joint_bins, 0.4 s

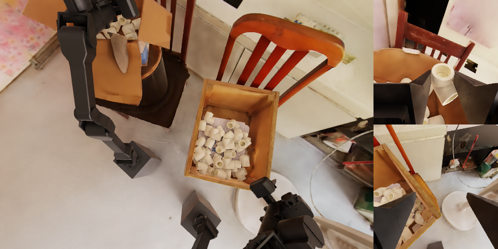R joints -13 63 84 -61 -1 0, 284 -293 339, 75 -15 -65, -21 -98 -1, 85. L joints 38 103 133 -50 15 -15, 412 489 464, 87 35 -34, 45 -83 33, 30. Camera 150 -7 911, 18 15 -97, 65 -76 0

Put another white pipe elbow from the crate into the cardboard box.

128 128 128 128 128 128 253 138 155 129 140 139 106 0
